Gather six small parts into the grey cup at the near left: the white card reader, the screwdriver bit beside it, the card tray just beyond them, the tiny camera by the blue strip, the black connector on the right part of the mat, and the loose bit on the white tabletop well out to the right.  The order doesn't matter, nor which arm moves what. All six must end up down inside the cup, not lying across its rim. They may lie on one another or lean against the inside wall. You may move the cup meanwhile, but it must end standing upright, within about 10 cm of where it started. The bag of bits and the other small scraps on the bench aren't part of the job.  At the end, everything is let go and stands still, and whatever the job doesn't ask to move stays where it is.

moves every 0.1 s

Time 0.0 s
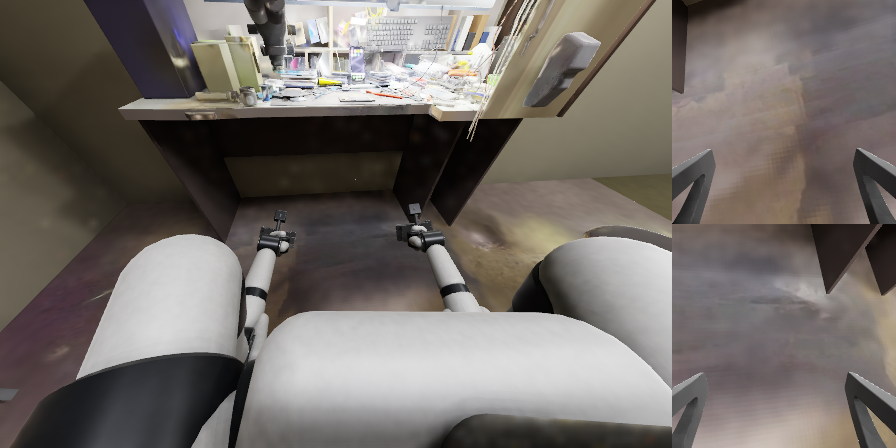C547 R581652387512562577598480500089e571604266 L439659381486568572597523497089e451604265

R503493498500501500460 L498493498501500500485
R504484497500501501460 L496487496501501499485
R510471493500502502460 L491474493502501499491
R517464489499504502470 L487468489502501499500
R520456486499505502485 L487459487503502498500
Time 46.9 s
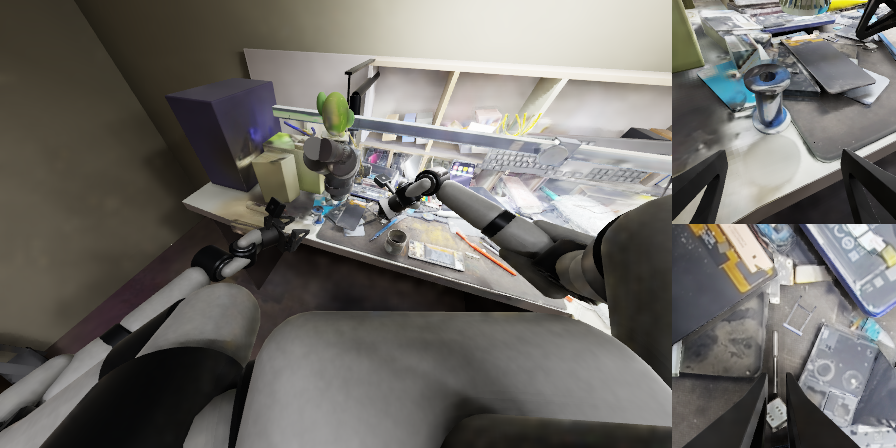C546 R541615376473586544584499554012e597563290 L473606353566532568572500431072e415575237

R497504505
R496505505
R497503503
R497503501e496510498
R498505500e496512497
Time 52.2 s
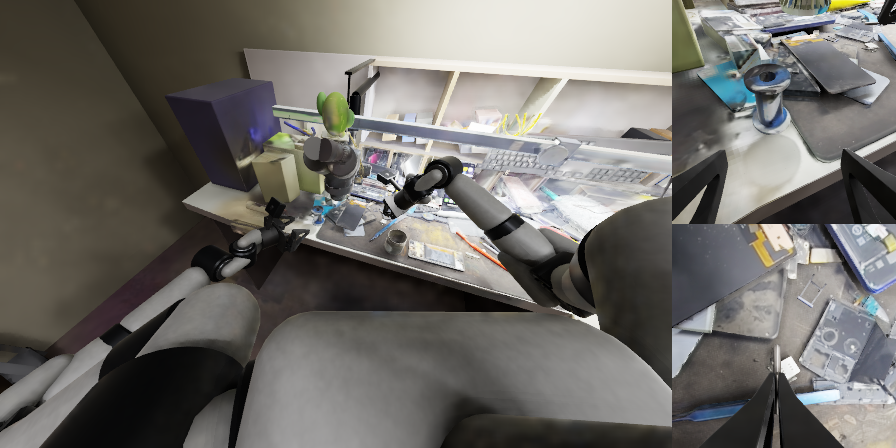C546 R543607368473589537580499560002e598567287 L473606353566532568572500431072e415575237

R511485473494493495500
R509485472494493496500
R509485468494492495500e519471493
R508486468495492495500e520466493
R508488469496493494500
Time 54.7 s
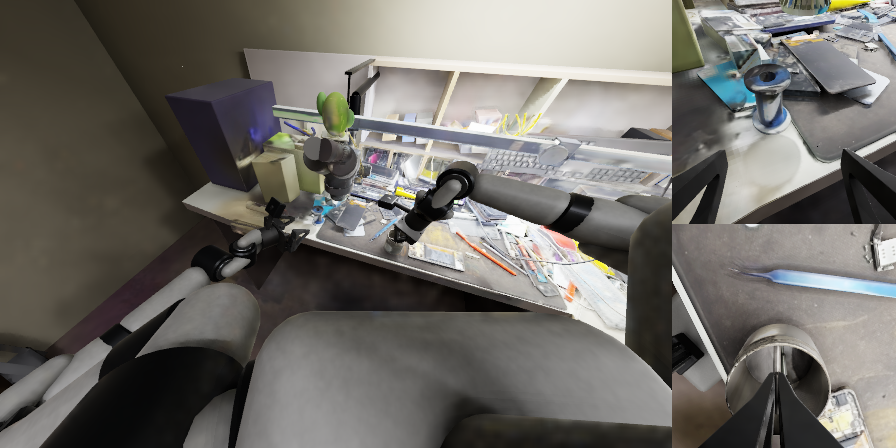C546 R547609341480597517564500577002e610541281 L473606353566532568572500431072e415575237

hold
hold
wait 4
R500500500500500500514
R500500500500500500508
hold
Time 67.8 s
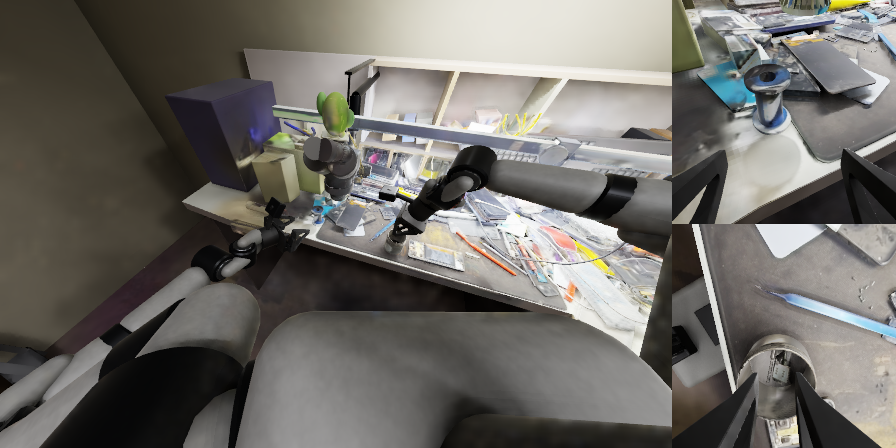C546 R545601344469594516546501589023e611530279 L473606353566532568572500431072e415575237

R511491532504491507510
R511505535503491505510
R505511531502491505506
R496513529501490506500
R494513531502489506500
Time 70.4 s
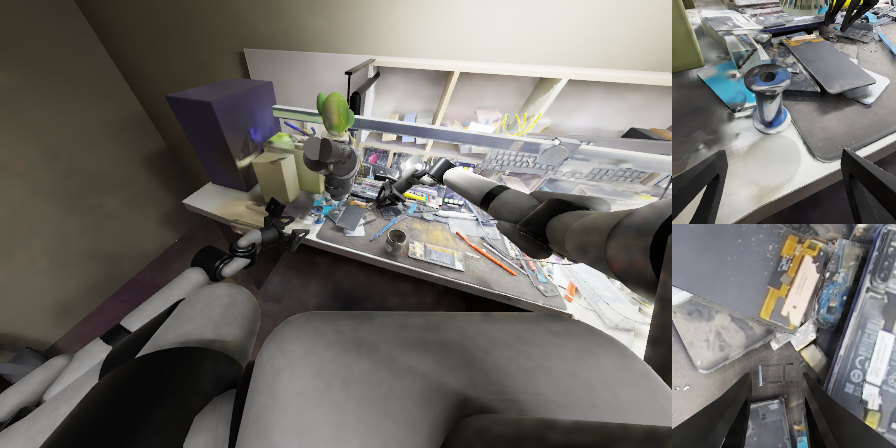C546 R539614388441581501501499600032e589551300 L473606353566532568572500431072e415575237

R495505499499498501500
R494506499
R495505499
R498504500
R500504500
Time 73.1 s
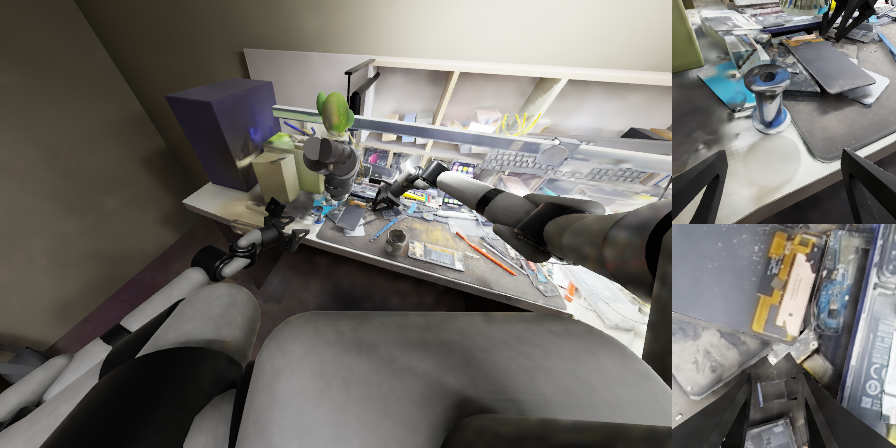C546 R536618388444582506512500599032e589552300 L473606353566532568572500431072e415575237

R501502500
R500502500
hold
hold
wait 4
R499500499500500500495
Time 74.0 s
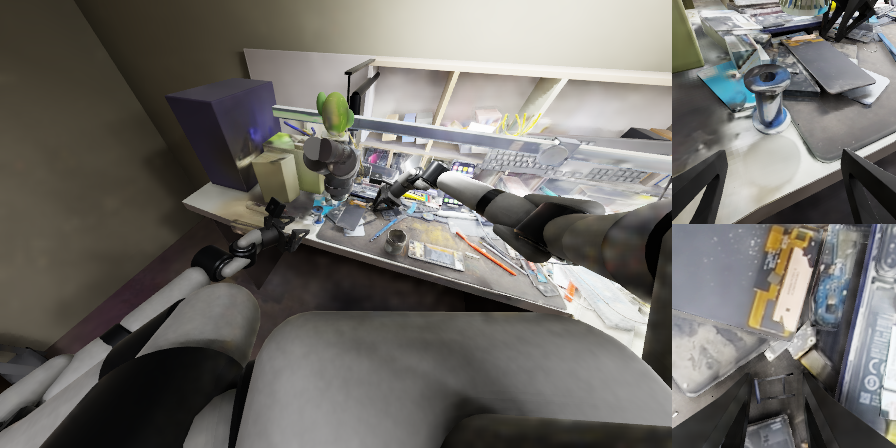C546 R537618388444582507512500599032e589552300 L473606353566532568572500431072e415575237

R499501499500500500495
R499501499500500500492
R499500499500500500492
R500499498500500500492
R501499498500500500492
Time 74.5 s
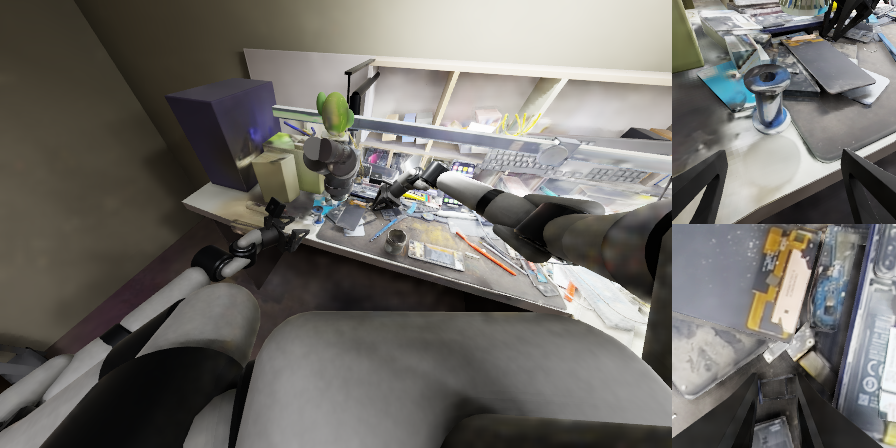C546 R536618388444582508512499599024e589552300 L473606353566532568572500431072e415575237

R501500498500500500495
R501500498499500500495
R501498498499500500506
R501496498
R501494498
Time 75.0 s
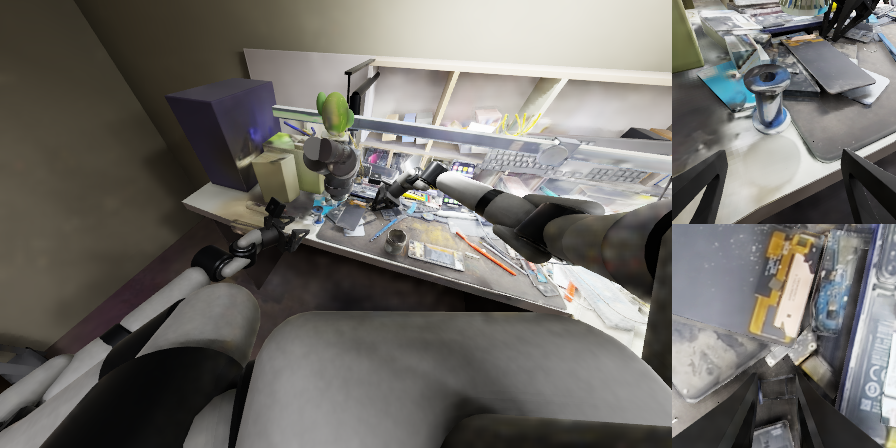C546 R536618388444582507512499599024e589552300 L473606353566532568572500431072e415575237

R501491499
R504487500
R506485500
R509481500
R511480499
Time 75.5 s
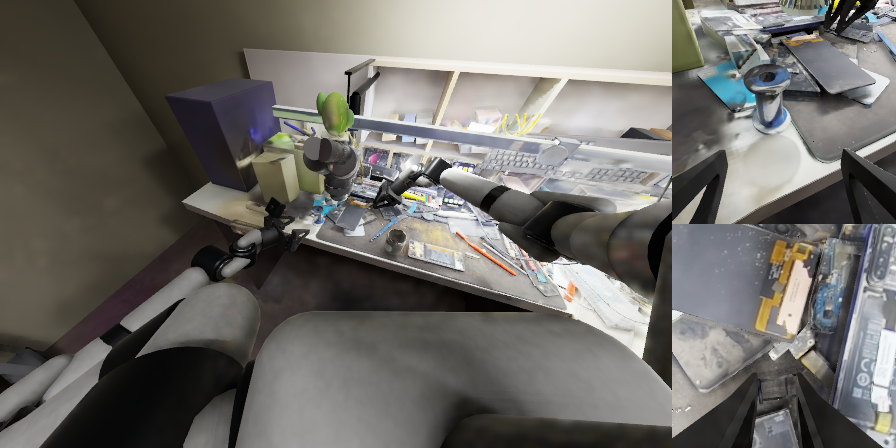C546 R537614387443582507512499599024e591550299 L473606353566532568572500431072e415575237

R508485499
R505492500
R501495499
R501496499
R501496499
R501496499
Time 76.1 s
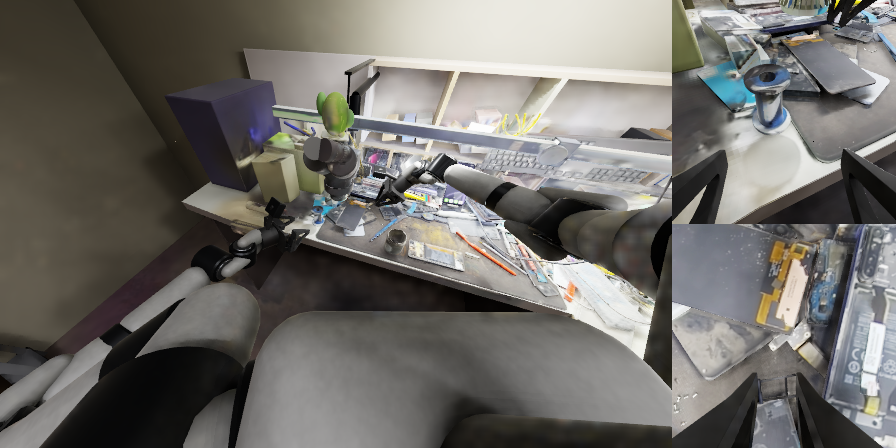C546 R538612387444582507512500599024e592549299 L473606353566532568572500431072e415575237

R501497499
R501496500
R501497500
hold
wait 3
R507498490500503499500
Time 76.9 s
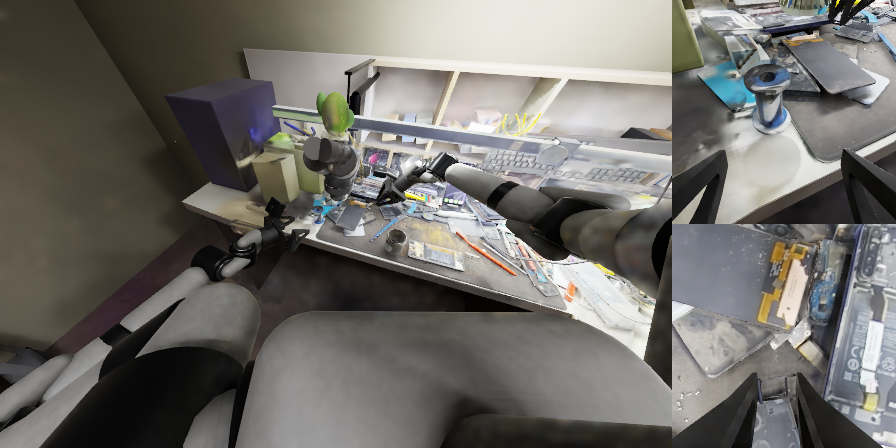C546 R539611387444582507512500599024e592548299 L473606353566532568572500431072e415575237

R515497480500506497500
R521496474500508495500
R523494471499510495500
R520493470499509495500
R516490470500509495500
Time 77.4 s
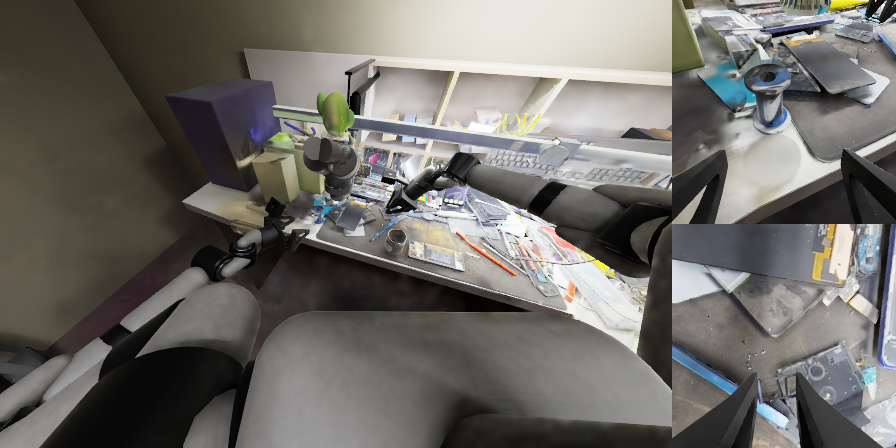C546 R546608372450586512526501597024e605541288 L473606353566532568572500431072e415575237

R512488469500509495500
R508484469500509495500
R507490483500506497500
R504490483500506497500
R502488476500508496500
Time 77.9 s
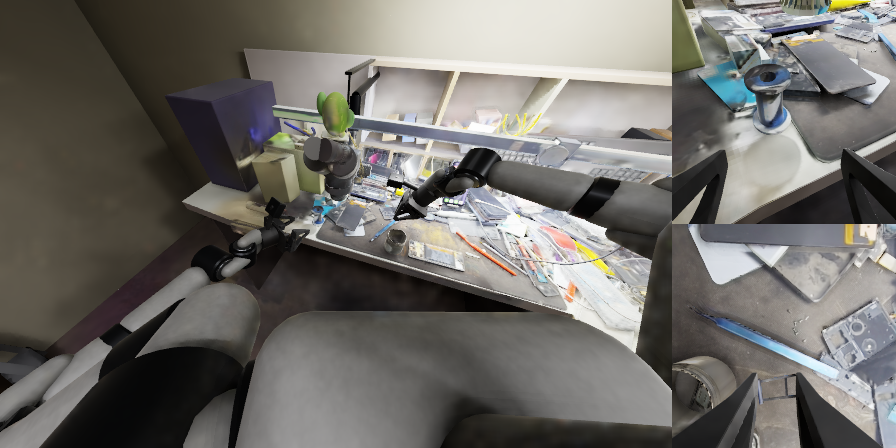C546 R548602358458589517538501592024e611533280 L473606353566532568572500431072e415575237

R499485467499508495500
R502490483500505497500
R501493482500505497500
R497493477499507497500
R493493473499506497500
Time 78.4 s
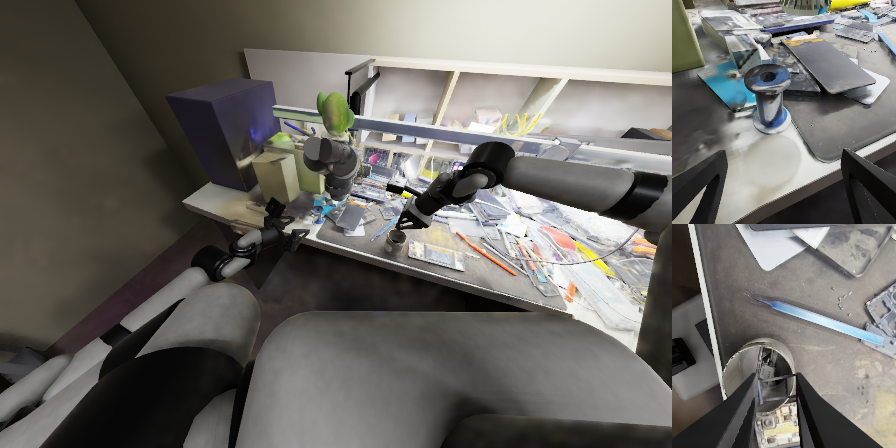C546 R546598346464591518547501588024e614528275 L473606353566532568572500431072e415575237

R498503488500504498500
R502512496
R502515500
R500513500
R501509504
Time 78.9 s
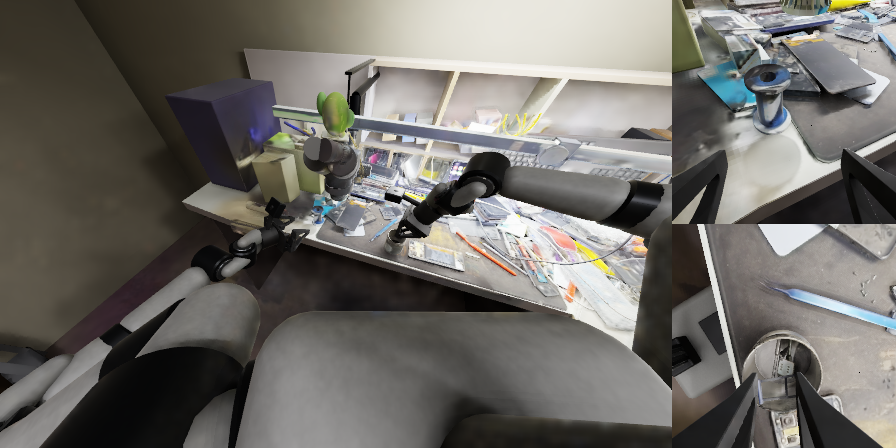C546 R546602341466592518550502586024e614529274 L473606353566532568572500431072e415575237

R501507504
R500508504
R499508504
R499508504
R499506504
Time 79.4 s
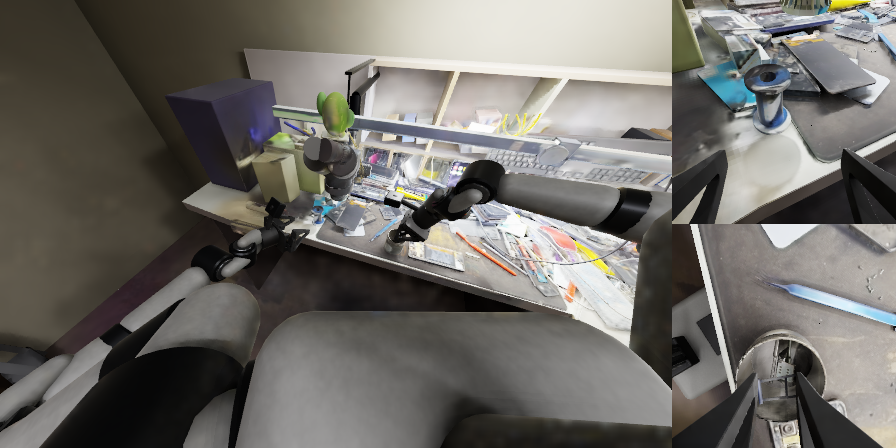C546 R546606341466592518550502586024e614531274 L473606353566532568572500431072e415575237

R499503505e497497503
R499501505e497496503
R499497506
R499497506
R499498505
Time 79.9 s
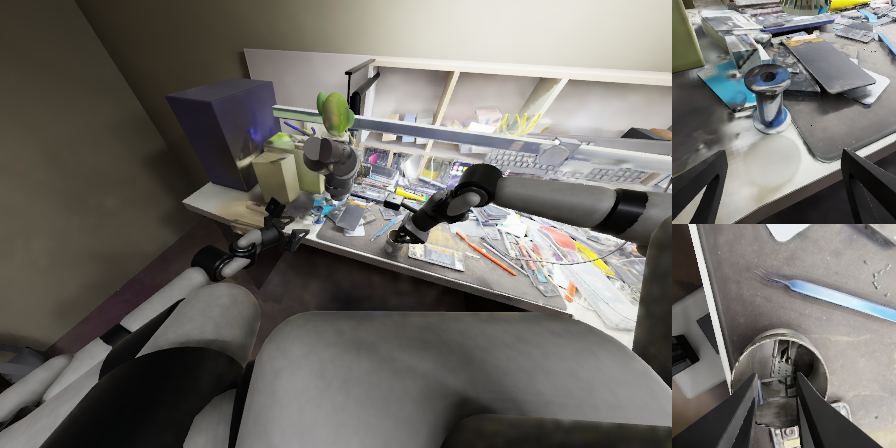C546 R547607341466592518550502586024e614530275 L473606353566532568572500431072e415575237

R499497505
R499498503
R499499502
R499499502
hold
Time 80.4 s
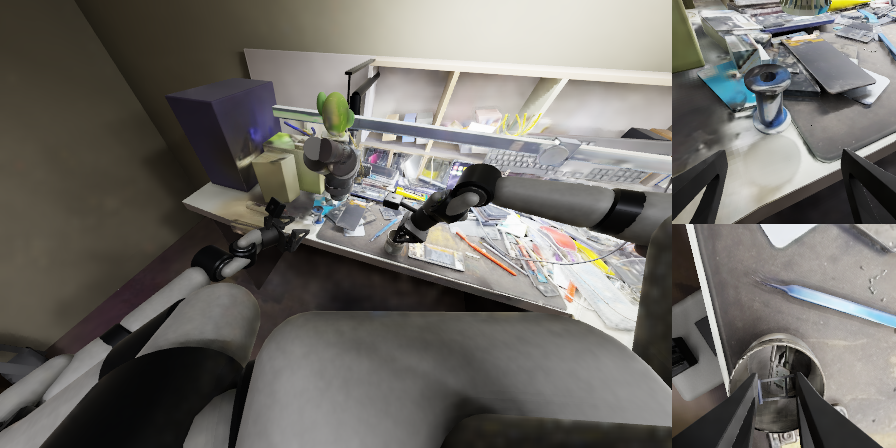C546 R546607341466592519550501586024e614530275 L473606353566532568572500431072e415575237

hold
hold
hold
R501499500500500499514
R501499500500500499507
hold
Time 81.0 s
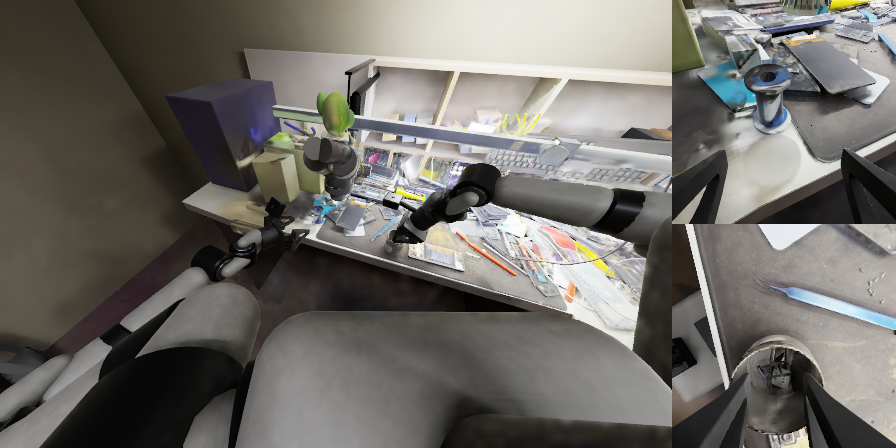C546 R546607342466592519550501586033e613531275 L473606353566532568572500431072e415575237

hold
hold
hold
hold
R501486500501500501500
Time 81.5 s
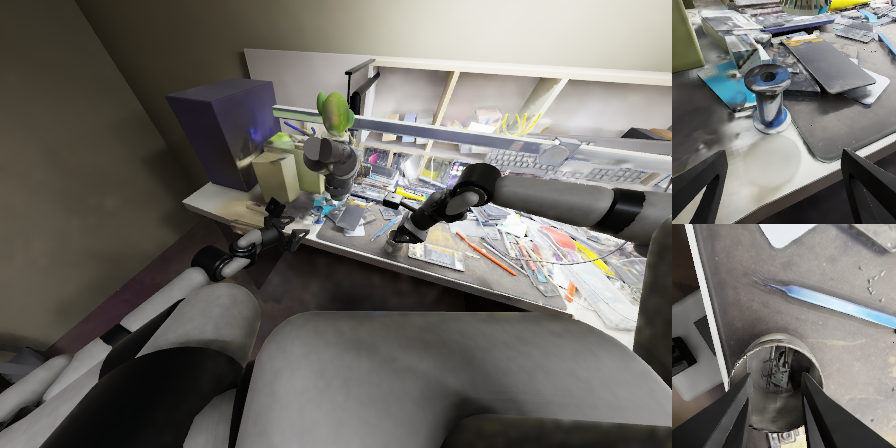C546 R546607342466592519550501586031e613530275 L473606353566532568572500431072e415575237

R502473499
R507475513502498503500
R513488526501496504500
R514498527501497503500
R513504524501497502495
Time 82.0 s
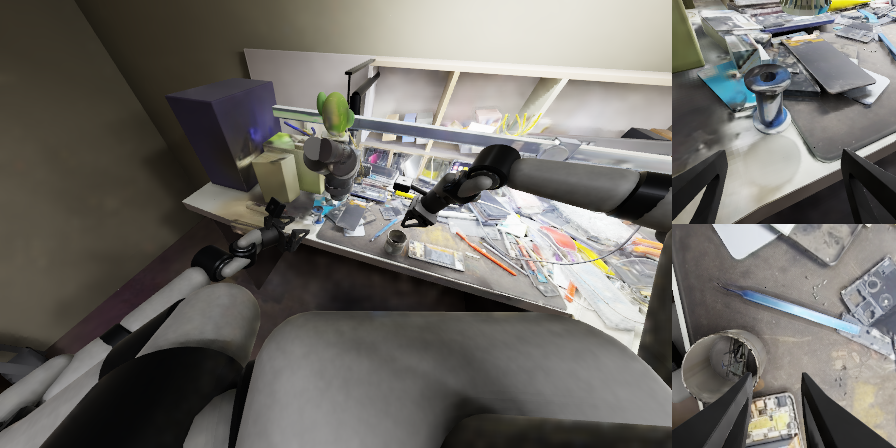C546 R552599351463591521547499588030e614527274 L473606353566532568572500431072e415575237

R509508525501494503495
R515512528500494503492
R510507516499497502492
R508505515500496502493
R511506521500494503500
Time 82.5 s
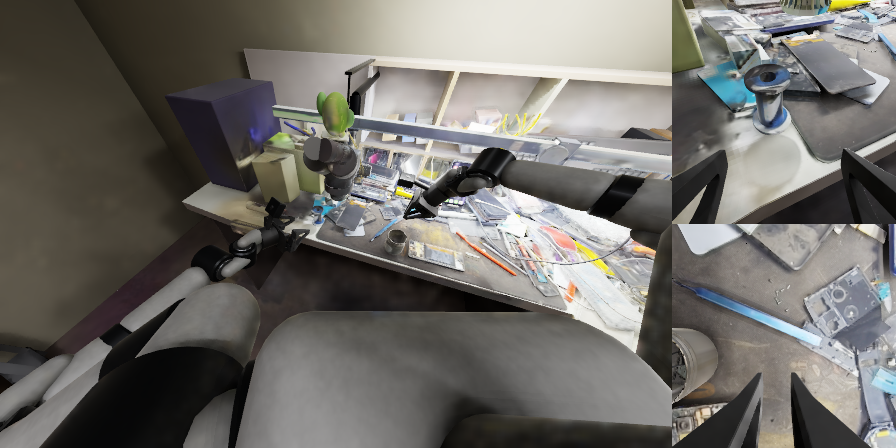C546 R558603363459589519539499592017e612531278 L473606353566532568572500431072e415575237

R521510529500495503500
R512507515500497502500
R507505515500496502500
R509503522500494503500
R518504530500495503500
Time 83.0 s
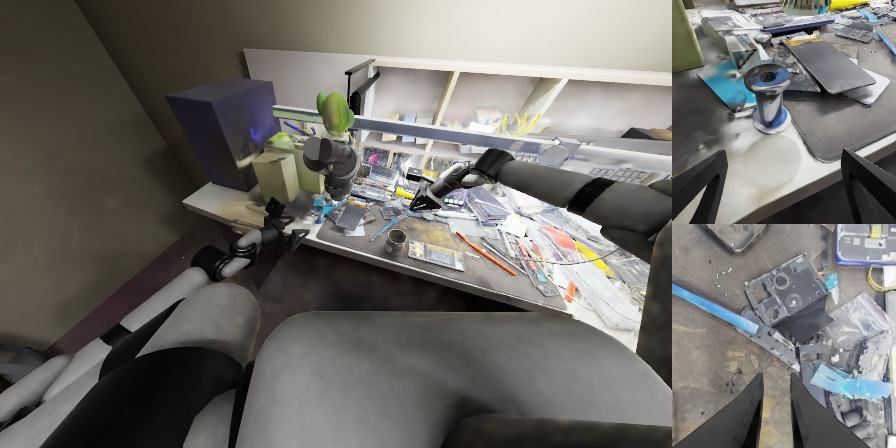C546 R565606374455588517534499594017e610535283 L473606353566532568572500431072e415575237

R509504516500497502500
R501507513500497502500
R500507515500496502500
R504507516499496502500
R503506512499497502500
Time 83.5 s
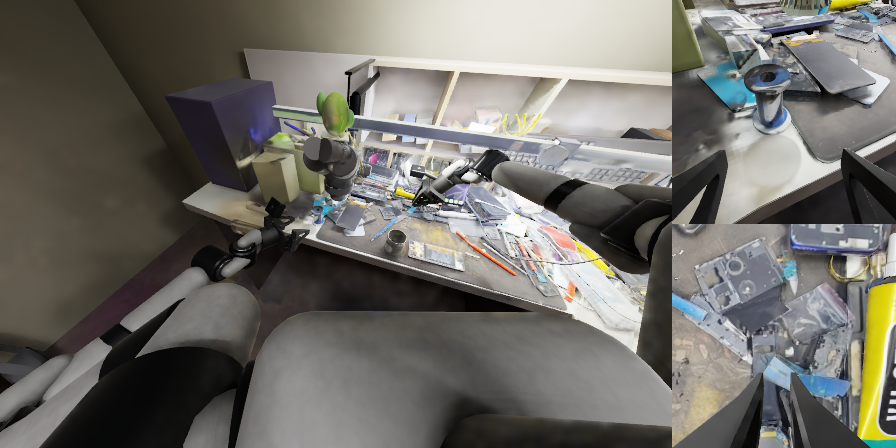C546 R571609384453587515529499596017e605541289 L473606353566532568572500431072e415575237

R498503506500498502500
R495505502
R496508501
R495508502
R496507502499498501500
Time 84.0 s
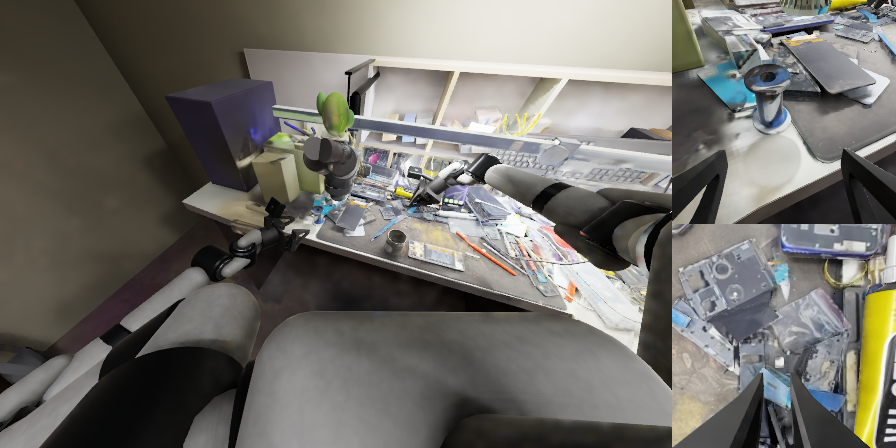C546 R570612386452587515528499596017e602543291 L473606353566532568572500431072e415575237

R497506502
R495506502
R495506501
R497503500
hold
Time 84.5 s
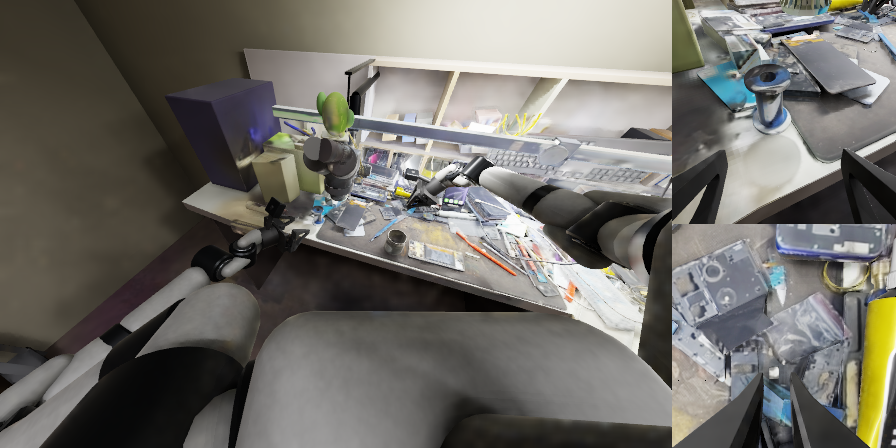C546 R569614388452586514528500596017e600545293 L473606353566532568572500431072e415575237

hold
hold
hold
hold
hold
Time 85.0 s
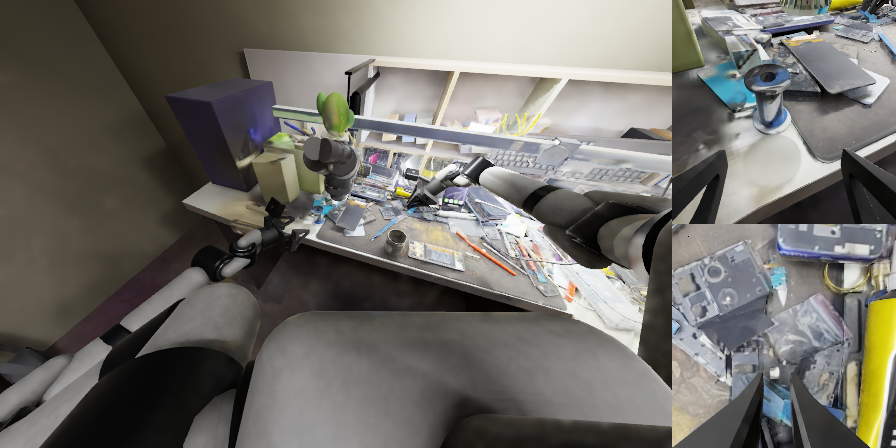C546 R568614387451586514527500596017e600545293 L473606353566532568572500431072e415575237

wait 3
R497502500
R495505500500499500500
R493506500500498500500
R494505500
R496503500
R498504500
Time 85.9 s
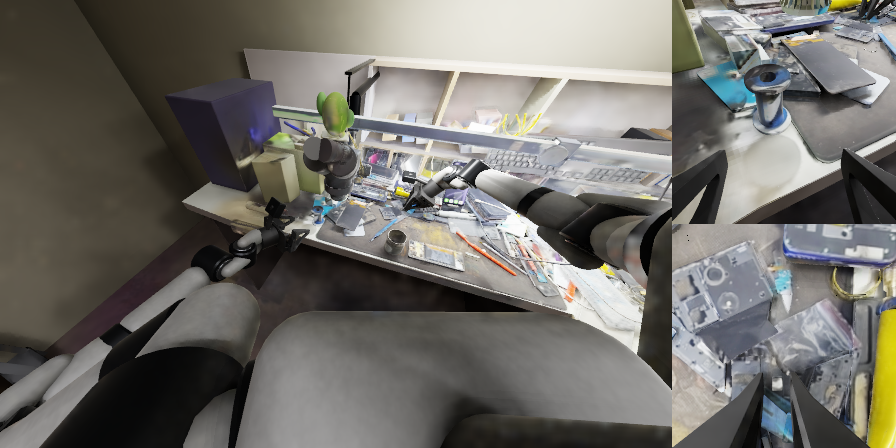C546 R567616387451586513525500597017e599547294 L473606353566532568572500431072e415575237

R498504500
R498504500
R499502501
R499503501
R499503500
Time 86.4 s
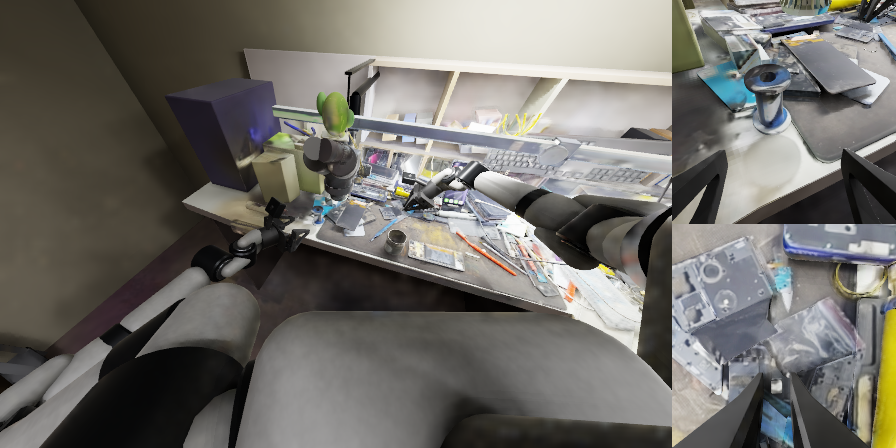C546 R567618387451586513525500597017e599547294 L473606353566532568572500431072e415575237

R498502500
R498502499
R498502499
R498502499
R498502499
R499501499
hold
R499501499500500500495
R499500500500500500495
R500499500500500500494
R501498500500500500495
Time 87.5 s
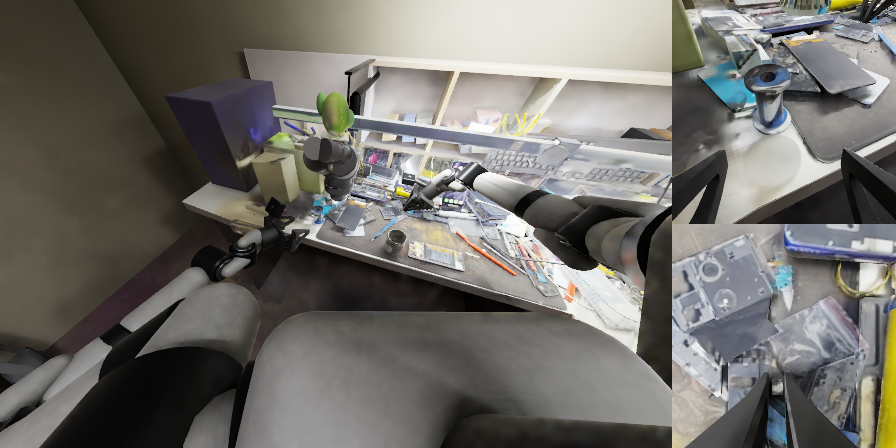C546 R567618387451586513525500597008e599548294 L473606353566532568572500431072e415575237

R501498500500500500495
R500498500500500500495
R501498500500500500495
R501498501500500500495
R500498501500500500506
R500496500
R500495500
R501494500
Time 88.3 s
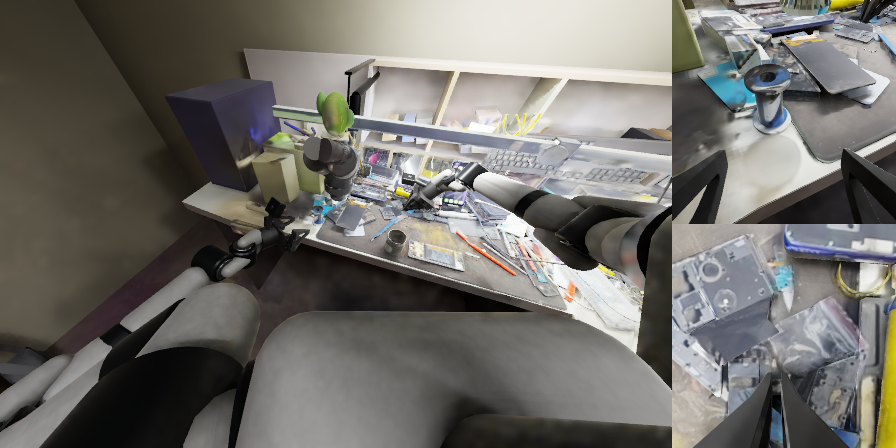C546 R567618387451586513525500597005e599548294 L473606353566532568572500431072e415575237

R499491500
R501488500
R506487499
R509486497
R509484497
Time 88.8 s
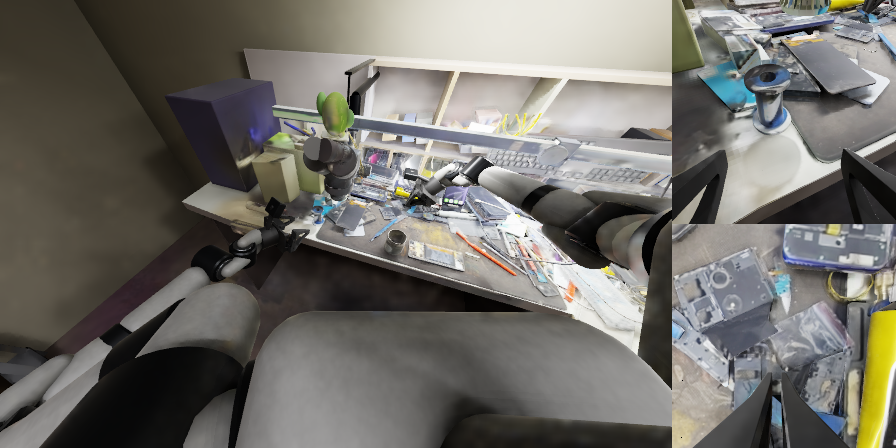C546 R567613387451586513525500597006e600545293 L473606353566532568572500431072e415575237

R506489498
R503495499
R500499498
R500499498
R501499498
R501500498
hold
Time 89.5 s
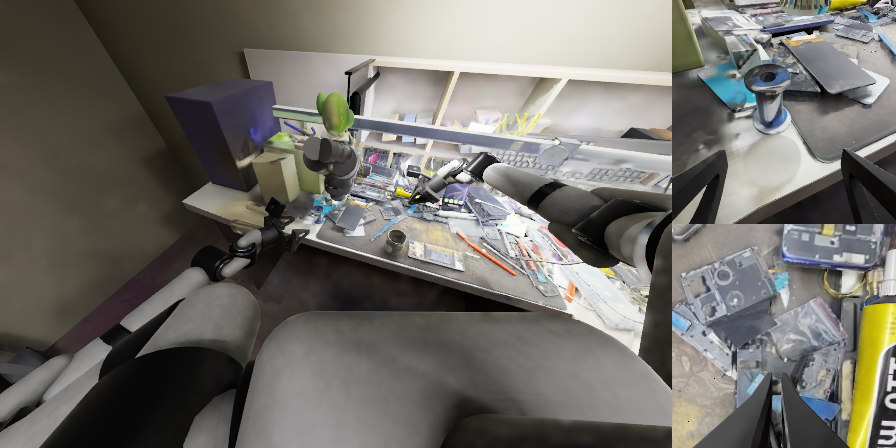C546 R569611387451586513525500597006e602543292 L473606353566532568572500431072e415575237

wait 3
R497496489500503499500
R493493478500506498500
R493491472500508497500
R496490470500509497500
R495489472501509497500
